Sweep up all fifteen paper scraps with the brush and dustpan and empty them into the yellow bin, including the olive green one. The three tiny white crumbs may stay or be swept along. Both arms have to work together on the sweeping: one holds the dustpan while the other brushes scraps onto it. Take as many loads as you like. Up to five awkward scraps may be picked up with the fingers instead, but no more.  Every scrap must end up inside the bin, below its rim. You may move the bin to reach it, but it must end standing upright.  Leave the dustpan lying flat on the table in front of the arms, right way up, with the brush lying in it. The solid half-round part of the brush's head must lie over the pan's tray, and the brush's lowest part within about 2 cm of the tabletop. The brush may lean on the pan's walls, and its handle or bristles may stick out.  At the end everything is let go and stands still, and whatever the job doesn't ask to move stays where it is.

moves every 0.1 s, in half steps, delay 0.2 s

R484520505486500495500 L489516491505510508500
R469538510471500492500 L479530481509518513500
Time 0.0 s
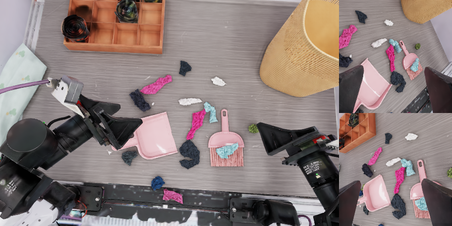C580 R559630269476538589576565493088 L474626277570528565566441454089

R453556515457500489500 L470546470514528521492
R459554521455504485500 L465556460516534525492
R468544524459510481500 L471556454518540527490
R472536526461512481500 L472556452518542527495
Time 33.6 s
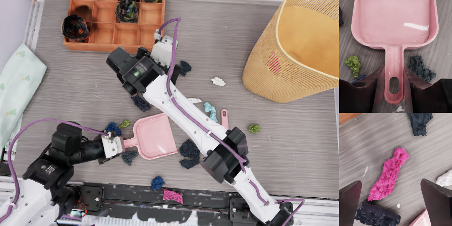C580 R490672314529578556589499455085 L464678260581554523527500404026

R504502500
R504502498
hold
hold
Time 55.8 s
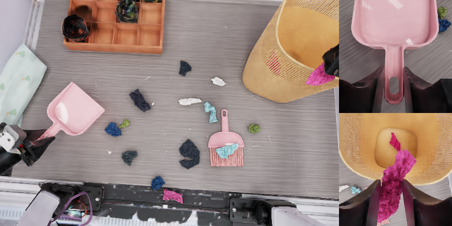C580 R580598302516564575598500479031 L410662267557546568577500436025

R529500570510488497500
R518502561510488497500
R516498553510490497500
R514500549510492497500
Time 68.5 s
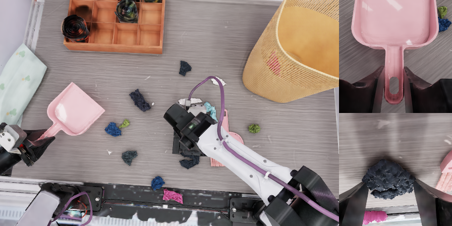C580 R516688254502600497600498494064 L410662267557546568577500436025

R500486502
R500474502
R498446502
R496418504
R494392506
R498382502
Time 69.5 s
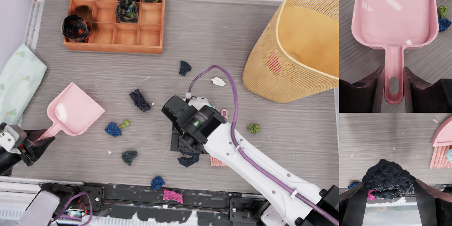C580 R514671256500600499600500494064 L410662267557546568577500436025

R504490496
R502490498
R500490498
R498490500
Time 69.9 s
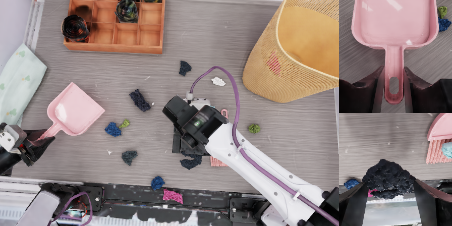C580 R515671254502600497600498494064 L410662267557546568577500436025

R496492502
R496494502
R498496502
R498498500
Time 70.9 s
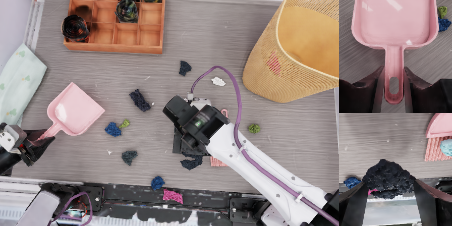C580 R515669255502600498600498494064 L410662267557546568577500436025

R503370544552506492500
R517374543551510486500
R527384542551512482500
R543386543549512480500
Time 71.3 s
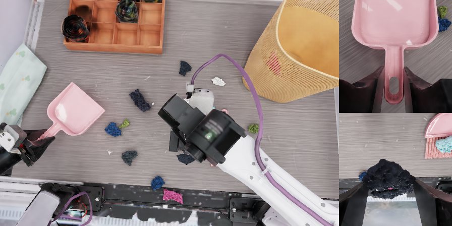C580 R512649260498598521600504493064 L410662267557546568577500436025

R553384546551512482500
R574382549549512482500
R586382548549510482500
R602390547545510483500
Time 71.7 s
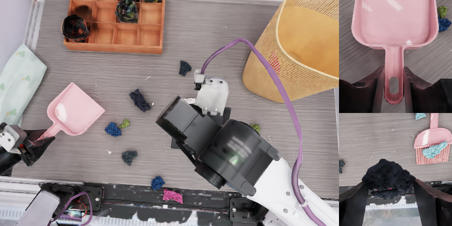C580 R516630266502590543599503490064 L410662267557546568577500436025

R614398546541508483500
R626410547535506481500
R628414545533504482500
R625420543529500482500
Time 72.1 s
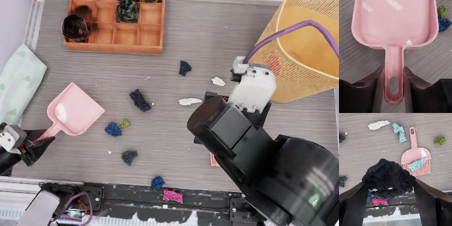C580 R530613270506580560599504485064 L410662267557546568577500436025

R623422541527500484500
R620424546527498486500
R610424548525494488500
R590436556521490490500
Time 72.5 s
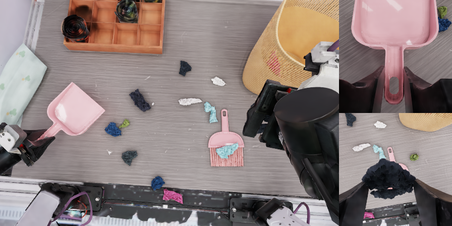C580 R552601273513571569598502479064 L410662267557546568577500436025

R573446565519486491500
R559458572516484493500
R550470585514484493500
R547474599514486495500
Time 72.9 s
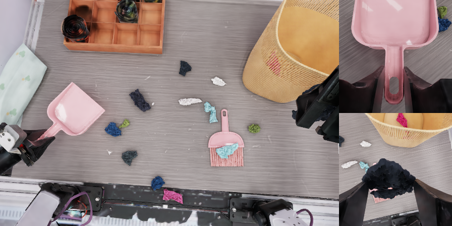C580 R568593277517565574597501477064 L410662267557546568577500436025

R544482609512486495500
R542488615510486497500
R541492619510488497500
R539494620510488497500
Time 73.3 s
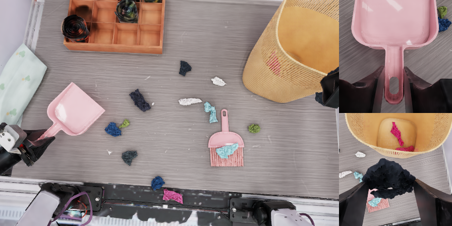C580 R577591287516564575598500478064 L410662267557546568577500436025

R539500620510490497500
R538504614510490497500
R535504602510492497500
R528502586512492495500
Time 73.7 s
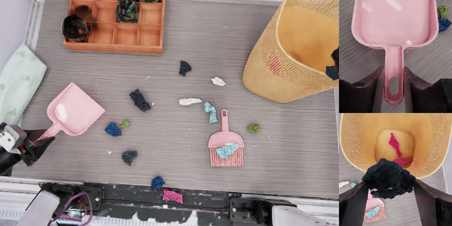C580 R583592300515564575598501480064 L410662267557546568577500436025

R523502575512494495500
R521504567512494495500
R523504563510496497500
R522508561510496497500
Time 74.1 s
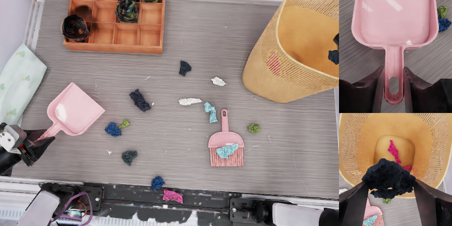C580 R586593307514564576598501482064 L410662267557546568577500436025

R520508557510496497500
R518506553510496495500
R518510553508496495500
R520516553506498496500
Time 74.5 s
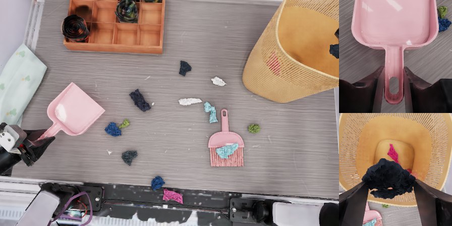C580 R587594310513562577598501482064 L410662267557546568577500436025

R520518551
R517516547506498498525
R515510541506498498525
R513510539506498498520
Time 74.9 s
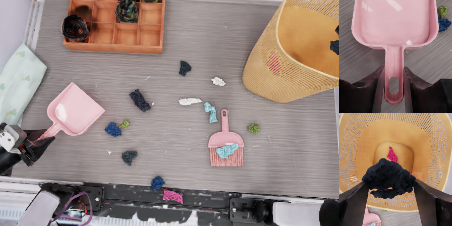C580 R588595312514562577598501482067 L410662267557546568577500436025

R513512537
R511512537
R510514533
R508512526
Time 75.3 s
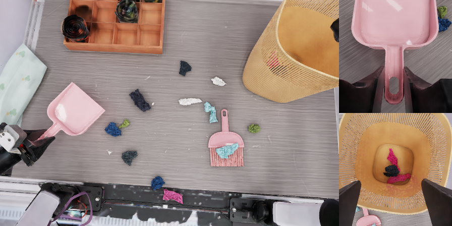C580 R589595314514561578598501482087 L410662267557546568577500436025

R503504514
R500496506
R500494500
R500496496
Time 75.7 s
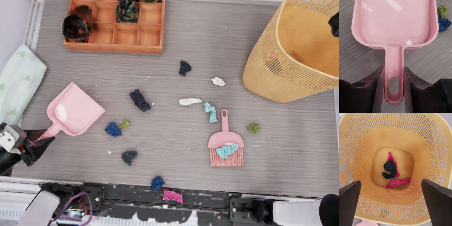C580 R590597318513560579599500483087 L410662267557546568577500436025

R500498494
R500498494
R498498494
R500498494
R500498494
R500498494
R500500494
R500500494
R500500494
R500500494
R500500496
R500498496
R500496496
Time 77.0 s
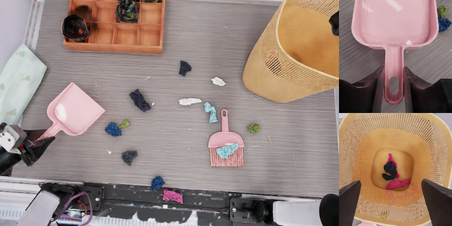C580 R590597318513560579599500483087 L410662267557546568577500436025

R500496498
R500496498
hold
hold
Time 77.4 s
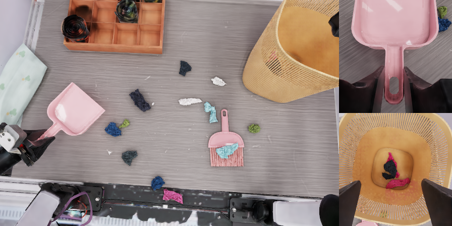C580 R590596317513560579599500483087 L410662267557546568577500436025

hold
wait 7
R488498475
R474498448
R465494426
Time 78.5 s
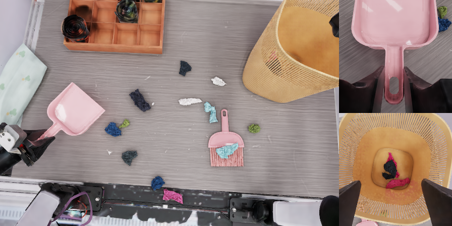C580 R590597317513561578599500483087 L410662267557546568577500436025

R458476419506498498500
R454472421508498497500
R454484425
R470500450
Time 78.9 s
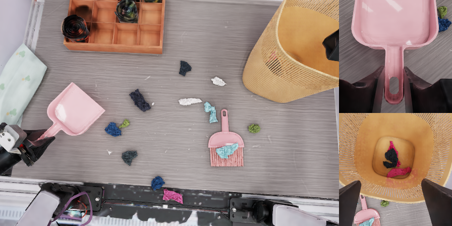C580 R584596303512561578599500485087 L410662267557546568577500436025

R468514452496498496500
R464524448492494495500
R453534435487490493500
R464520448492492495500
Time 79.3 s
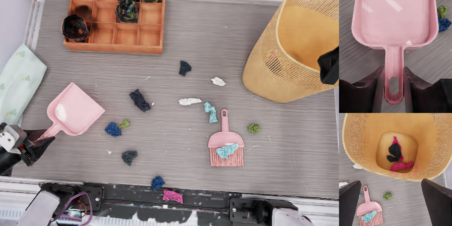C580 R579596294510561579599499488087 L410662267557546568577500436025

R466524448491490493500
R464536450487486489500
R454554447481480487500
R448558446479474483500
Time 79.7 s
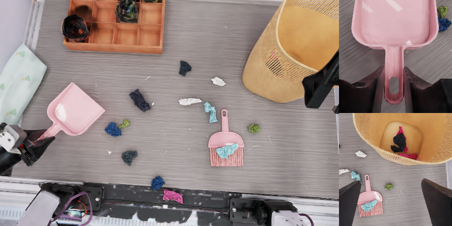C580 R572599285506562578600497495087 L410662267557546568577500436025

R450558447479470481500
R461552457481474481500
R463554457480472479500
R461556455478470478500
